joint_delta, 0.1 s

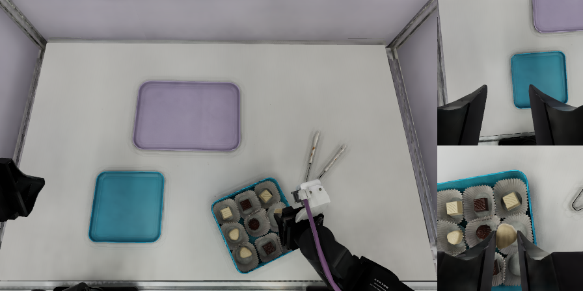R joints 49 50 26 -19 20 27, 198 -140 99, 72 31 -62, 30 -95 -13, 25. L joints 23 57 72 -60 21 19, 243 352 276, 75 -7 -66, -9 -100 1, 50. Camera 145 11 760, 32 0 -95, 0 -100 0

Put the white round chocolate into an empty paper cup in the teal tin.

R500509498494502498483 L500500500500500500501
